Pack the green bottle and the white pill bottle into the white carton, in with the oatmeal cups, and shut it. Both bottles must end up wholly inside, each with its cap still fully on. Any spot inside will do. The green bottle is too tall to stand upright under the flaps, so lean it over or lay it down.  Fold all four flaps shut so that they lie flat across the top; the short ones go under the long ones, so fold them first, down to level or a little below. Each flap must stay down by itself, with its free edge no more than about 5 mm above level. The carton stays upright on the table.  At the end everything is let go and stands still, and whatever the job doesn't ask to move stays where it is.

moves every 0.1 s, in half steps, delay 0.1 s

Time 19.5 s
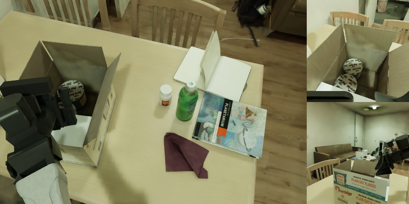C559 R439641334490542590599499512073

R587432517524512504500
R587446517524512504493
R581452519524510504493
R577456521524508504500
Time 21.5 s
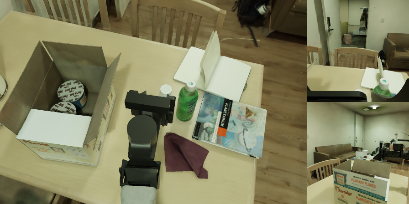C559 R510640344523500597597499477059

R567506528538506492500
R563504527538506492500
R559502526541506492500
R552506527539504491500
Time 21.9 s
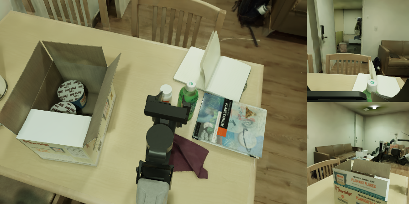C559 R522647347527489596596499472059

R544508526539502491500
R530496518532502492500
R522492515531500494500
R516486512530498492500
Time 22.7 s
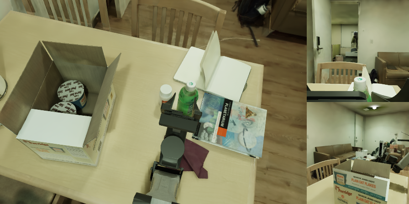C559 R530655351529474592595500470059

R510484513523500497500
R513486512520500497500
R512480514520498497500
R512476514520498497500
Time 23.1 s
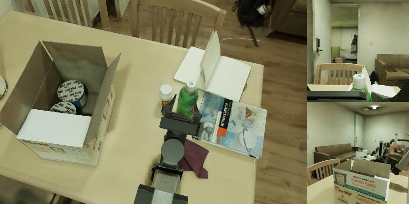C559 R531658352529471591595499470059

R509476514520498497500
R507476513518498498500
R503478511516500498500
R504474510516500498500
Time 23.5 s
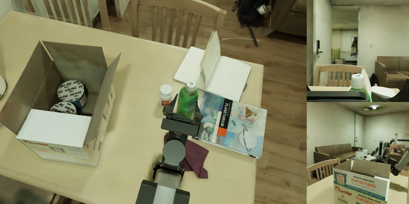C559 R532658352528469591595499470059

R504474510514500500500
R504476510514500500500
R504478510514500500500
R504482507511500500500
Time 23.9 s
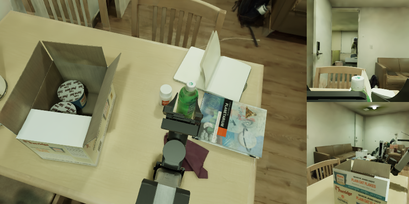C559 R532656353528465590595499470059

R503488503507500501500
R501492501
R501496501
hold
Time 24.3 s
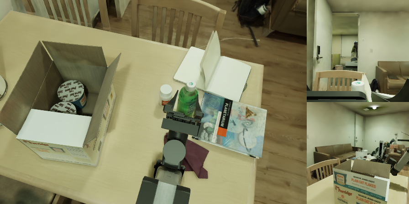C559 R532654354527462588596500471059

R503504500
R503506500
R501504499
R500504500
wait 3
R502502507
R503504514
R508502532
R511504544500500500500
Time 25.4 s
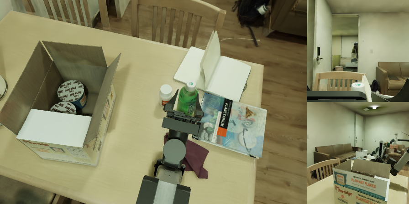C559 R533653355527461588596501471059

R511508538
R509516534
R508518530493500502500
R506516531493500502500
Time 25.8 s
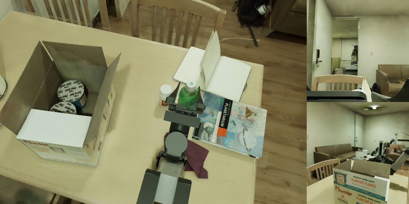C559 R534652361527458587596501471059

R505516527493500502500
R503516520493500502500
R503518520493500502500
R505518521493500502500
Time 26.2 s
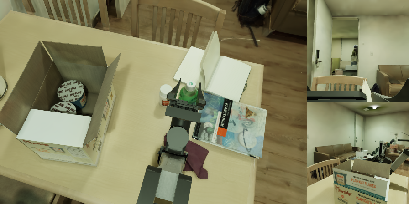C559 R535652364527458587596501471059

R505518524493500502500
R505516521493500502500
R502516516493500502500
R502516510493500502500
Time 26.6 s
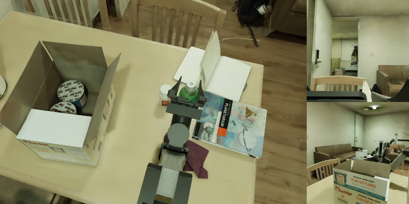C559 R536652366527458587596501471059

R499518507493500502500
R499516507493500502500
R499516507493500502500
R500516506493500502500
R500514506493500502500
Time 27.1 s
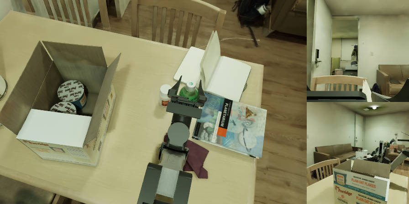C559 R536653366527459587596501471059

R499510504
R500506503
hold
hold
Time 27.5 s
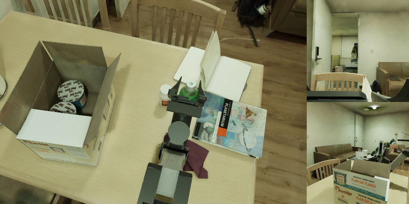C559 R536655367527461588596501471059

hold
hold
R497498500501500499460
R497498500501500499460
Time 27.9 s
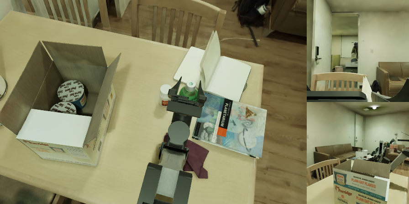C559 R536655367527462588596501471052

R499498499501500499460
R499498499501500499474
R499498499501500499475
R499498499501500499475
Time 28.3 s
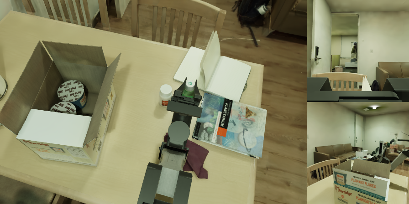C559 R536655367528461588596501470027

hold
R500486500
R499476499
R500444497
R500412497
R498370493
R495330485
R495330482513500495490
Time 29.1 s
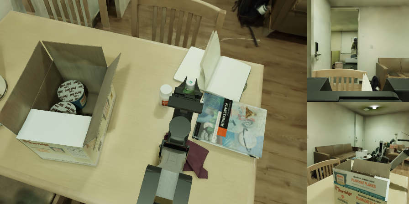C559 R536655368528469591596501470027

R495334479522500494490
R492346479530500492490
R485320472530500492490
R485324472530500492490
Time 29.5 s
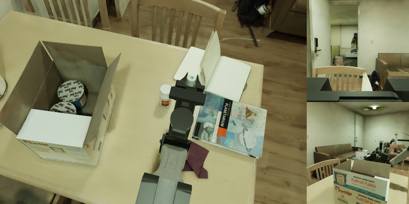C559 R536651369529475592596500470027

R489318471534500491490
R489316471539500488490
R491328472539500488490
R491340472537500491490
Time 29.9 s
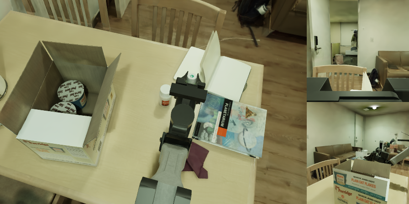C559 R536649368529477593596500470027

R491342472537500491490
R491348472535500489490
R482324469531500491490
R484360473524500492490
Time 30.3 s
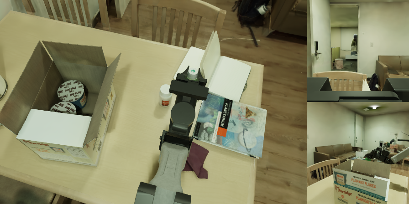C559 R536635367528468590596501470027

R468372475515500495490
R454400478
R443420484493500502490
R436424486487498505490
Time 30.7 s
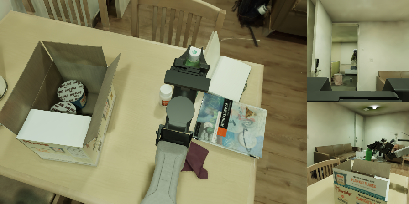C559 R532612362527456586596501471027

R439420483487500505490
R443414479489502503490
R446416479487504502490
R446422481486504503490
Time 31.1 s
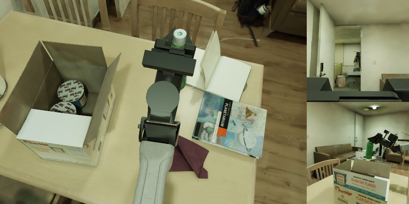C559 R519590358525455586596502473027

R435438487483504503490
R423454493480502503490
R417488503479502502490
R415514513476502502490
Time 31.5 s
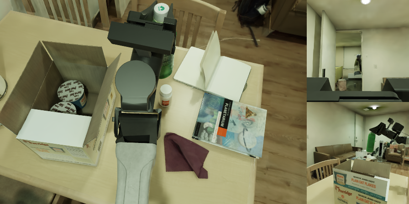C559 R506572354525454585596504473027

R425536520475504501490
R428548528476506499490
R427556536477506498490
R427566544477506498490
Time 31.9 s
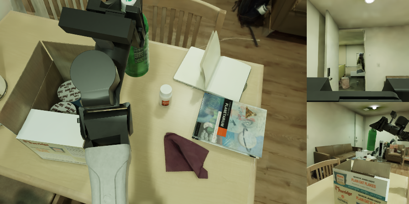C559 R493568352525456586596504474027

R421578554474506498490
R414588561473504496490
R415592563472504495490
R411590561473504494490
